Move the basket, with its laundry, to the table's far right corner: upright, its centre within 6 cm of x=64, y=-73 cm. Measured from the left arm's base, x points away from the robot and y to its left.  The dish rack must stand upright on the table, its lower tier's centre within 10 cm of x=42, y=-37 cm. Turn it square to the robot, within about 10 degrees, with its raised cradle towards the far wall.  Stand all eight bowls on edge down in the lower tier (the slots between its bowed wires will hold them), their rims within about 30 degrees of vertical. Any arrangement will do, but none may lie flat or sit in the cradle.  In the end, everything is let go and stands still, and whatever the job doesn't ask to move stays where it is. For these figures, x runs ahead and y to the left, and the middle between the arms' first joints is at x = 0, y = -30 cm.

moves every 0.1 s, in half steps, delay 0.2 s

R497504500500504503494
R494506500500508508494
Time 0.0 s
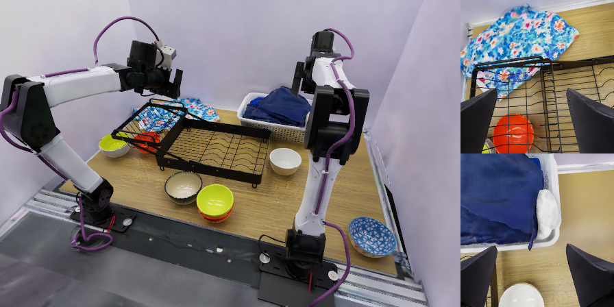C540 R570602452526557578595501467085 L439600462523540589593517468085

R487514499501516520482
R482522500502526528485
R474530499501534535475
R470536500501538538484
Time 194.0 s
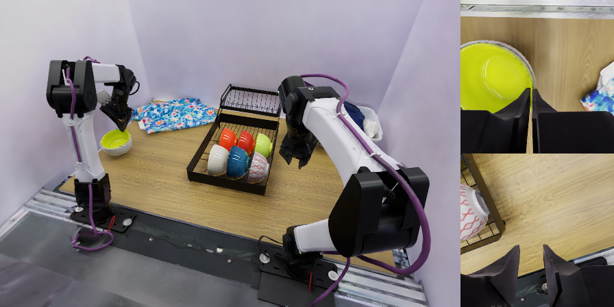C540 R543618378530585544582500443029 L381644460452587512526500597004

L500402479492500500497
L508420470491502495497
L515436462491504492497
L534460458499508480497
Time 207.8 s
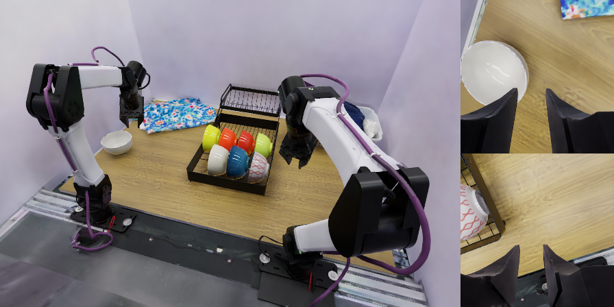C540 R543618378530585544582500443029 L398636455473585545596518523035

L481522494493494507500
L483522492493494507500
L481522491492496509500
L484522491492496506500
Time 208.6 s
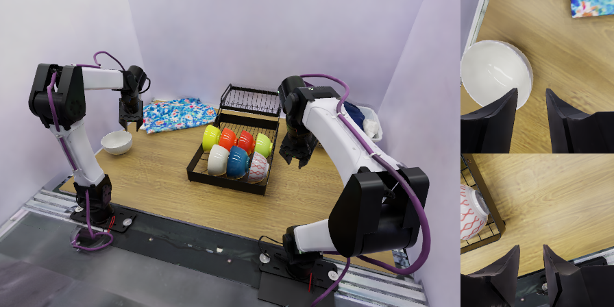C540 R543618378530585544582500443029 L396640454469585542594522525035

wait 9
L500510497
L497520497
L491534498500502497500
L490540505
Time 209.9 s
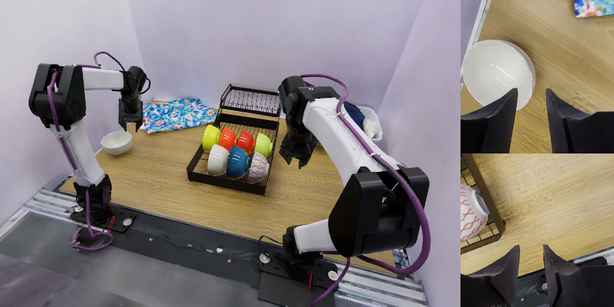C540 R543618378530585544582500443029 L395641453468585541594523525035

L491542510507502495500
L492540515507502495500
L498530517507504495500
L500524521507504495500
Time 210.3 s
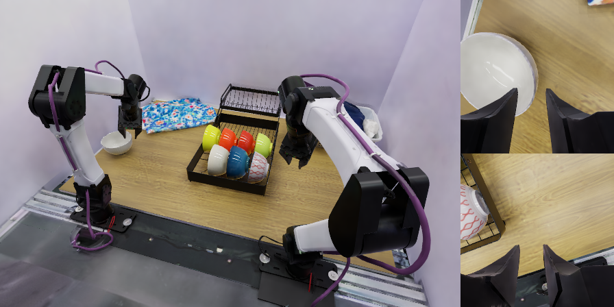C540 R543618378530585544582500443029 L393647451467586539594524525035

L500524518507504495500
L499526516504502496500
L498526511
L499522513
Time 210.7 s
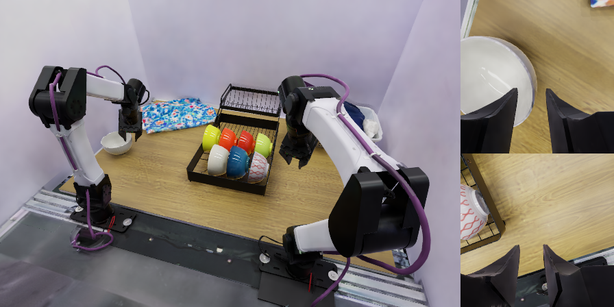C540 R543618378530585544582500443029 L392651451467585541594524525035

L499520513503504494500
L499522513501504496500
L501520511501504496500
L502516510
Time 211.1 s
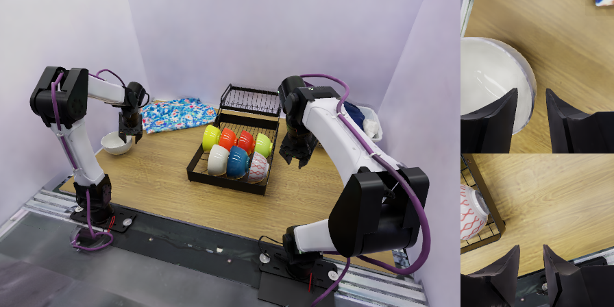C540 R543618378530585544582500443029 L392654452467585541594523526035

L502510510
L502506510
L502504510
L502504507
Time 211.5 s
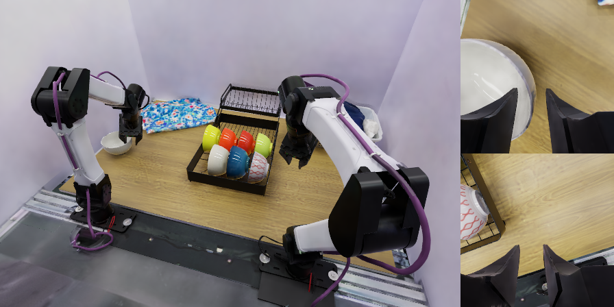C540 R543618378530585544582500443029 L392656452468585541594523525035

L503504505
L503502503
hold
hold
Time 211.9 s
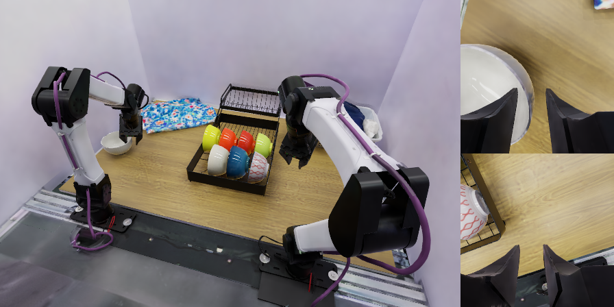C540 R543618378530585544582500443029 L392656453469585542594522525035

hold
hold
L500498500501500501465
L500498500501500501465
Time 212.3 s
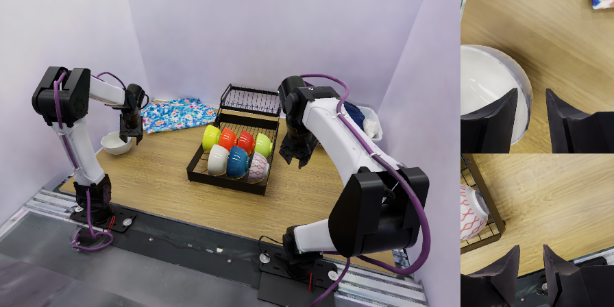C540 R543618378530585544582500443029 L392656453470585542595521524035

L500498500501500501477
L499498499500498500493
L499500499500498500493
L499498499500498500493
